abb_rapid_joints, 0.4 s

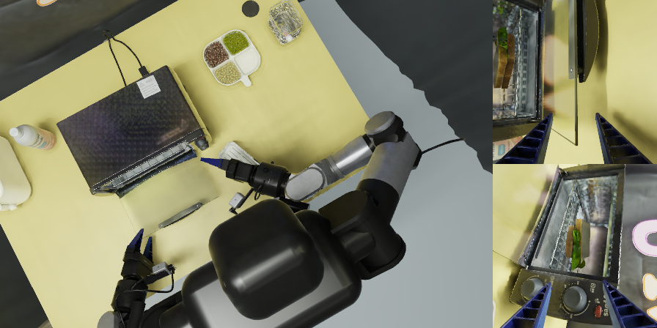R joints -37 -56 90 -127 57 46 -81, 309 1 161, 64 70 -32, 23 22 95, 59. L joints 39 56 -12 -107 -22 -24 111, 217 283 58, 65 -54 -53, -62 1 -78, 51. Camera 171 -48 1347, 7 -4 -100, -50 -87 0
T_ROB_R: MoveAbsJ [-36.5,-56.0,89.8,-126.7,57.3,45.9,-80.7], vmax, fine, tool0;
T_ROB_R: g_MoveTo 59.2;
T_ROB_L: MoveAbsJ [38.9,56.2,-11.7,-106.8,-22.0,-23.5,110.5], vmax, fine, tool0;
T_ROB_L: g_MoveTo 51.5;

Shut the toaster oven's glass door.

T_ROB_R: MoveAbsJ [-36.8,-60.4,90.6,-129.8,58.1,44.1,-80.5], vmax, fine, tool0;
T_ROB_R: g_MoveTo 60.2;
T_ROB_L: g_MoveTo 50.4;
